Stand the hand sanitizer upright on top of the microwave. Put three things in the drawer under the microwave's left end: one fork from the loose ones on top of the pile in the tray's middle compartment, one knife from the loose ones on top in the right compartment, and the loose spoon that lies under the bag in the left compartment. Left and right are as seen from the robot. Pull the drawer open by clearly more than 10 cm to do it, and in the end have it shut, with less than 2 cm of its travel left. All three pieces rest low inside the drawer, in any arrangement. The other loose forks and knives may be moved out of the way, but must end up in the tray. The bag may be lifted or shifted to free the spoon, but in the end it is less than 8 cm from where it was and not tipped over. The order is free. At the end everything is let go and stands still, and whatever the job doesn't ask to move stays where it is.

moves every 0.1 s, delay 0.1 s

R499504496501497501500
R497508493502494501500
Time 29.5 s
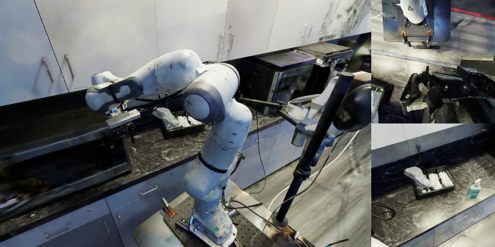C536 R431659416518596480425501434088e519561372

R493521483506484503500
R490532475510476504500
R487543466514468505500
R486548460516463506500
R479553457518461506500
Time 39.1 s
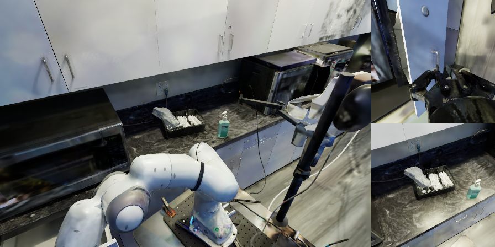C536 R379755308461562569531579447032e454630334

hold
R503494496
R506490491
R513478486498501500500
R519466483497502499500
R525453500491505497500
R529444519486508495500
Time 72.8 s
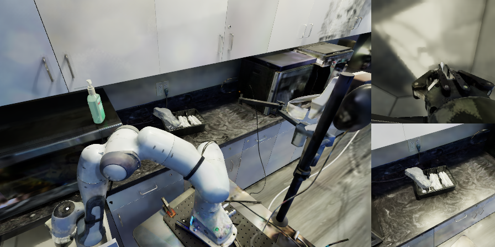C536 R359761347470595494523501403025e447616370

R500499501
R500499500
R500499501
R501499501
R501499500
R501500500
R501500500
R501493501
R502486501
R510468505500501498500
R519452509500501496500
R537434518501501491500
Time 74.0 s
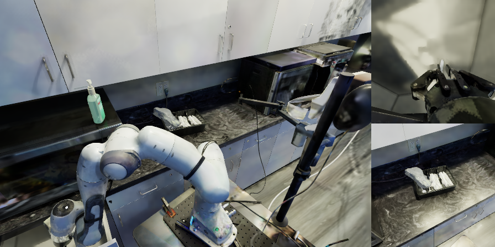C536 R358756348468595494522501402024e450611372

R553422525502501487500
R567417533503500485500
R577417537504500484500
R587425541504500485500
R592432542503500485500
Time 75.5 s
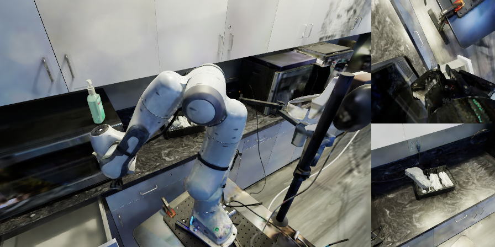C536 R430695398504600506509506401024e518561368

R583460552501508495500
R580464554500510497500
R576472560500514498500
R573478564500517499500
R568487569500522500500
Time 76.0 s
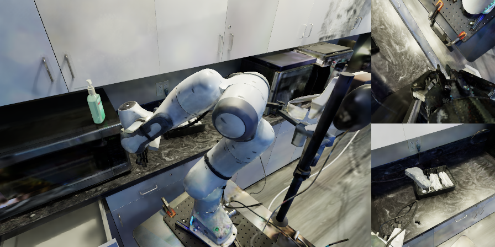C536 R454683420508599507494508401024e537563357

R563494572499526501500
R558501575499528502500
R552505579499528503500
R546508583500527502500
R543512587500527502500
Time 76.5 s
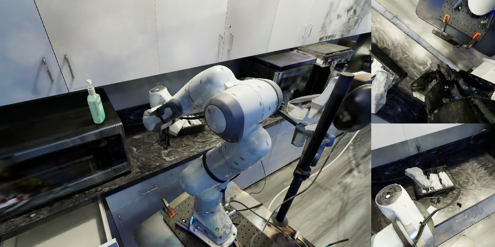C536 R478680448506600506459508409024e536563357

R542515589500525501493
R542517591500524500493
R543518592501523499491
R543519593501522499500
R543520593501521499493
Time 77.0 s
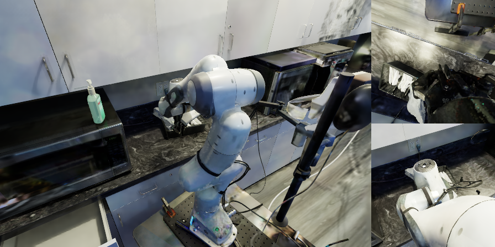C536 R496683478505600508432509428015e527561375

R544520593502521499500
R543520594502520500492
R542520594502520500500
R540521594502520501493
R538521593502520502500
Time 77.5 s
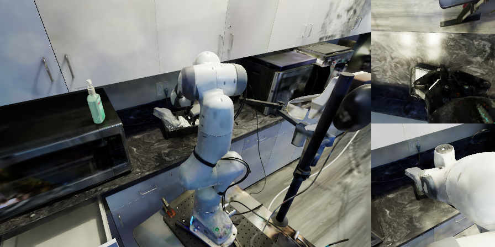C536 R516687510509599510415513449005e522565399

R532527586501517502500
R526531578499514502500
R516538563497509502500
R509541551495505502500
R502536537494502503498
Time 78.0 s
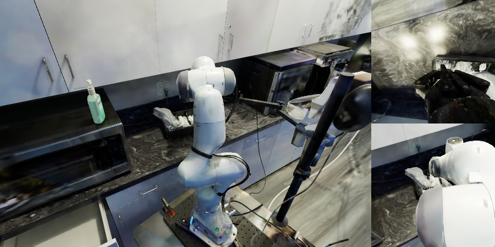C536 R531696538512599512407515467001e519578422

R497528527494500503498
R493518517495499504498
R491510510496499504498
R489505505497499505498
R489503502497498505498
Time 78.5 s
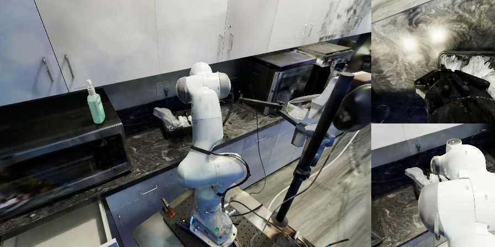C536 R532702544513599509406516468001e518586431

R490503501497498505498
R490504500497498505498
R492504501498498504498
R495504501
R498503501
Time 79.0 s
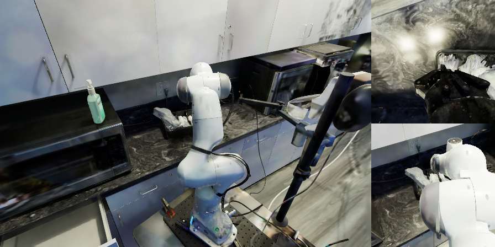C536 R530703545509599507406511467001e519587432

hold
hold
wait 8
R500503498502501498498
R500508498504501496498
R500515497507501494498
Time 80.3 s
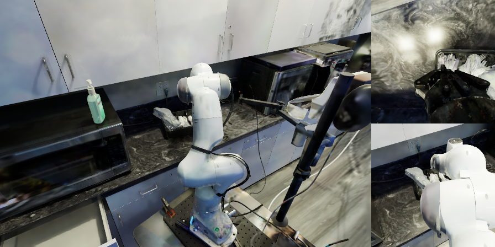C536 R530703545509599507406511466001e518587432

R500521497510501491498
R501520496509502492498
R502517496507502493498
R503512498505501495498
R505509500504501496498
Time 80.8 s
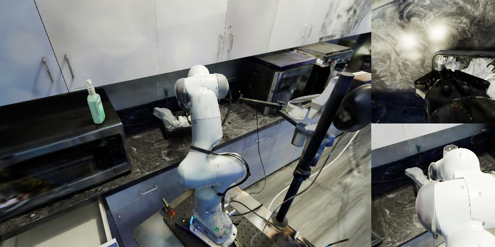C536 R528710544513598513407517467001e516588432

R506505501504501496498
R505504501503501496498
R505503500503501496498
R505503500503501496498
R502503500503501496498
R499503499503501496498
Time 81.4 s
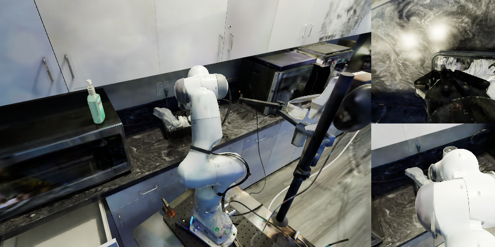C536 R529711544514598515407518467001e516588432

R495503497502501497498
R492503496502501498498
R492502496
R493502496
R497501497
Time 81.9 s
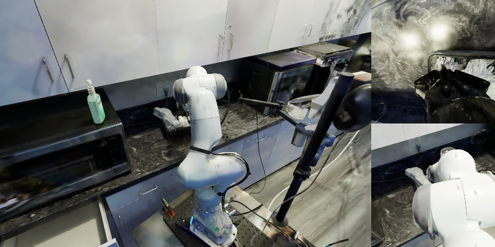C536 R526711543515598515407519468001e514588432

R500500498
R502494499499501499498
R502489500496500499498
R502485500493500500498
R501482501491500500498
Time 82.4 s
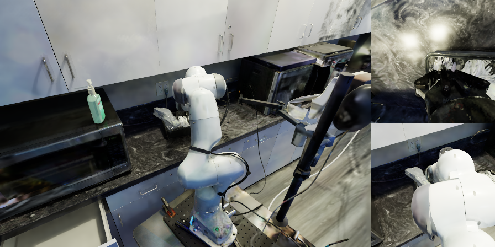C536 R525711543515598513407519468001e514588432

R501485502494500501498
R501490503496499501498
R500496502
hold
hold
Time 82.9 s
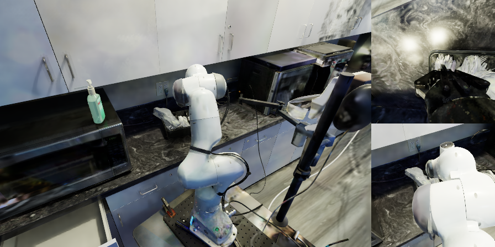C536 R526707543516598508407518468001e514588432

hold
R498500501
hold
hold
hold
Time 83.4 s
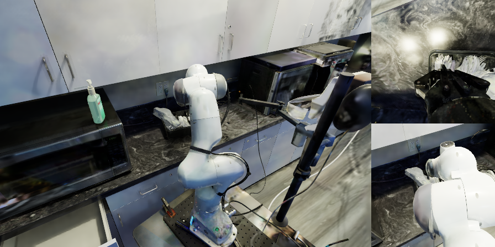C536 R526707543515599507407516467001e515588432

hold
hold
hold
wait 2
R503501495503499500514
R506502490506499501510
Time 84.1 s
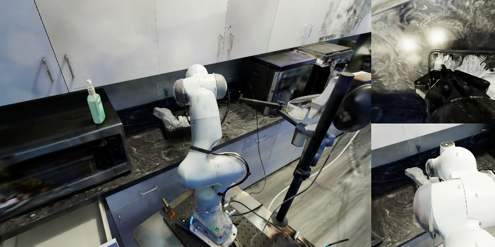C536 R525707543514599507407516466003e515588433

R510504484510498502521
R512504478512497503512
R509504477510497503511
R505503478507498502500
R501503482505499501500
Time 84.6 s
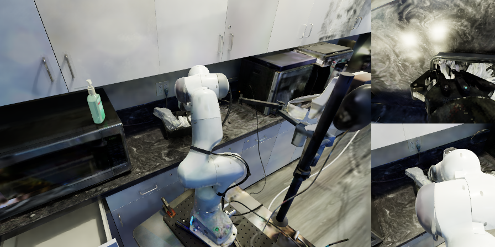C536 R529711541513598516408517466025e516586431

R500504486504499501500
R499502488
R499502488
R499502488
R499502488
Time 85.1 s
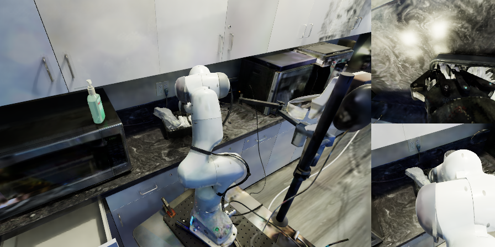C536 R529712540512598518408518466025e517585430

R499502488
R499503489
R499503490
R500503492
R500503495
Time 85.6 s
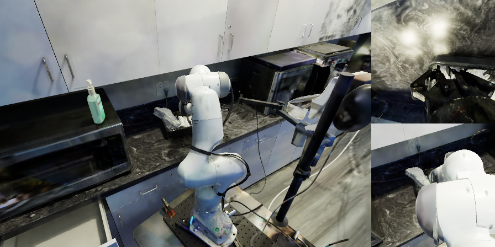C536 R529712538511597520408518466025e517584429

R500503498
R500503500
R500502501
R500502501
R500502501
R500502501
R500502502
R500502502
R500502502
R500502502
R500502502499500500475
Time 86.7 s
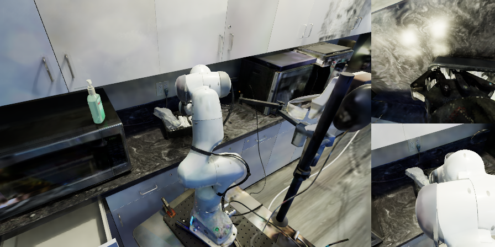C536 R529712537511597520408518466025e517583428

R500502502499500500475
R501502502499500500478
R504502502499500499487
R504502502499500499488
R504502502499500499488
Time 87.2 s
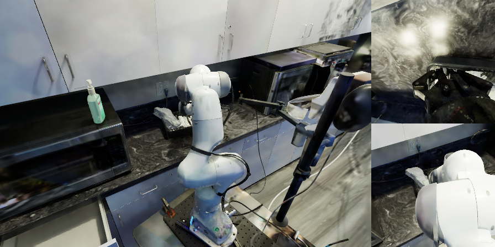C536 R528712537511597520408517465012e517583428

R504502502
R504501502
R504501502
R504501502
R503495502
R502489503
R501479503500500500490
R500469503502499501490
R499455500505497504490
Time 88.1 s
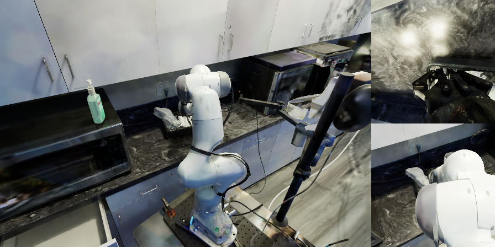C536 R528712537511598519408517465012e518582427

R499442496508495507490
R501440484508493509490
R503443472508492510490
R503453470507493508490
R501463473507494506490
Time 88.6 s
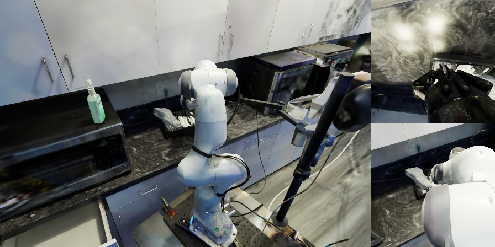C536 R529700535502597524409512459012e522577421

R499473481506496504490
R497479489506498503490
R498482495505500502490
R499483498505500501490
R500483499505501501490
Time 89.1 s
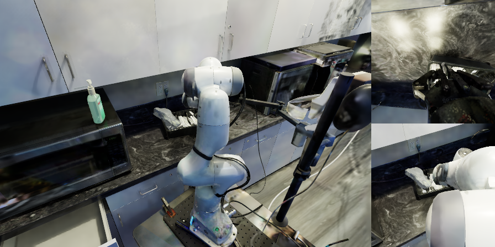C536 R529696529498597525411509455012e524572414

R501483500505501501490
R501485499504501501490
R500488498
R500494498
hold
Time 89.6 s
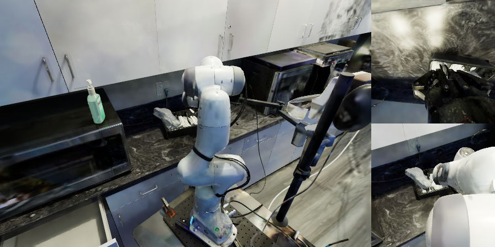C536 R529692529497596529411511456012e524570411

R500502500
R500503502
R500503502
R500502503
R500502503
R500502503
R500502503
R500502503
R500502503
R500501503
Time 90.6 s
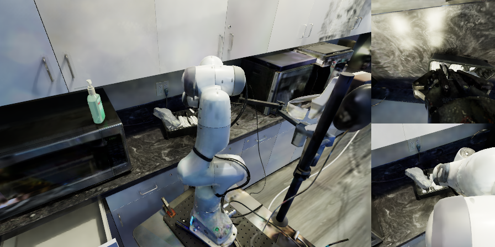C536 R529691529497595530411511457012e524570410

R500501503
R500500503
R500500503
hold
hold
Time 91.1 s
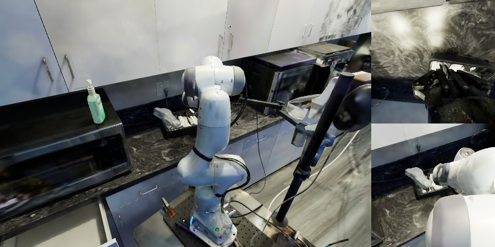C536 R529692529497595530411511457012e524570411

hold
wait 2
R497498494499497500490
R494497488498495499490
R485494472497489499490
R478490457495483498490
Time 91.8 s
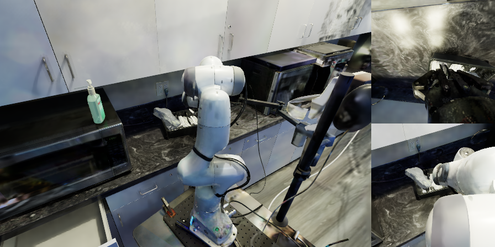C536 R528692530497595530412511454012e524570410

R467484433493475497490
R461478415492469495490
R457473402491464494490
R456471395491461493490
R458472392491461493490
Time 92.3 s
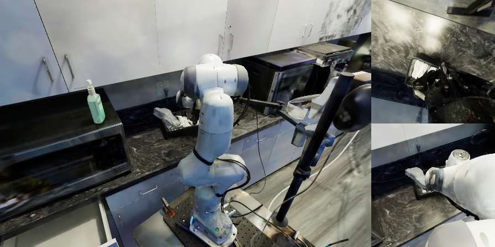C536 R514689511492598520433510426012e524565398

R460475392491461492490
R461479393492463491490
R461482395494464490490
R461487397495467489490
R462490399496469489490
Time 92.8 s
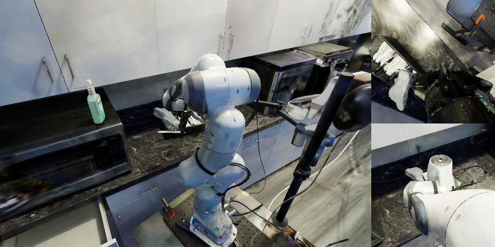C536 R494681477493600506476504403012e525561373

R464495401498472488490
R465498405499474487490
R465503408501478486490
R464506412503481486490
R461512417503486488490
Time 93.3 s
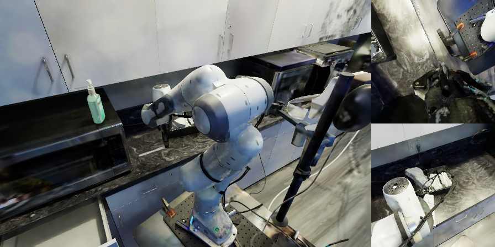C536 R472681440506600501516500401012e530563353

R459516421503489490490
R455522426502492494490
R451526430501495497490
R446533436499498500490
R440538441498499503490
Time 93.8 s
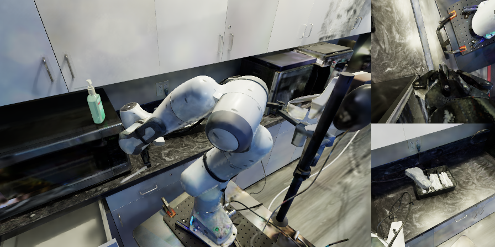C536 R454686414512599506531502405012e531564351

R434543446497502506490
R429546447495504508490
R427549448494505510490
R426551449493506511490
R426552450493506511490
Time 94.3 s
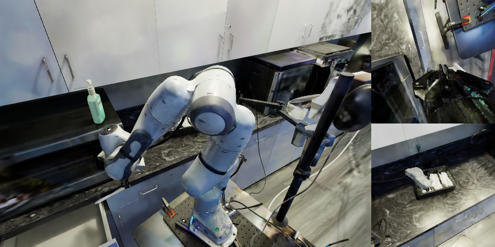C536 R429700393500600504532504405012e516562364

R425553450493506512490
R424554448492506512490
R424556447492506512490
R426560450492506510490
R428563452494506510490
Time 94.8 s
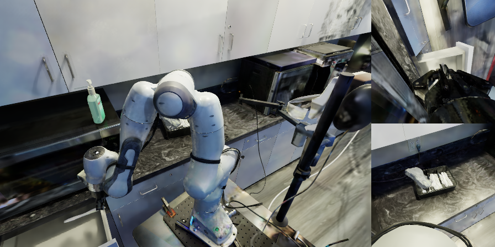C536 R398718373480598497527502404012e487572384

R432568457496505508490
R435573460498504507490
R444575468499502504490
R452575474500501503490
R462566483
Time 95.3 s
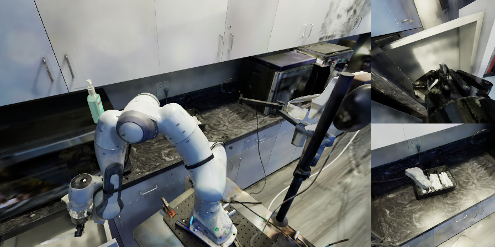C536 R378741357473596493523499403012e461592380

R469556490
R478544495
R485534499
R491526501
R495520501
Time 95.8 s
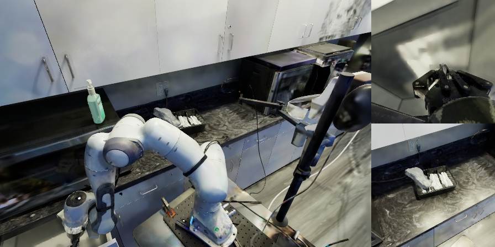C536 R371758354472596493523499403012e451608376

R497512501
R498506500
R498501500
R499499501
hold
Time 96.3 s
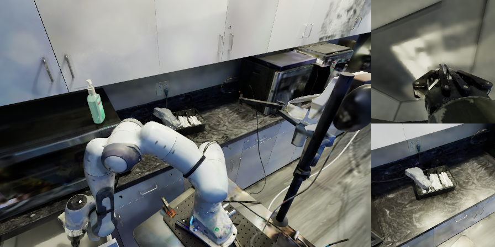C536 R370762354472596493523499403012e449612375

hold
hold
hold
hold
hold
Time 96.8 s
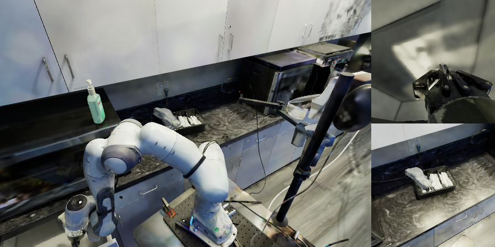C536 R370762354472596494522500402012e449612374

hold
hold
R500499500500500500514
R500499500500500500507
R500499500500500500507
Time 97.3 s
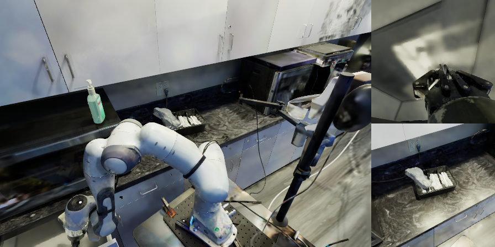C536 R370762354471596494522500402015e449612374

hold
hold
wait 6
R501492500
R502485501
R507465503501500498500
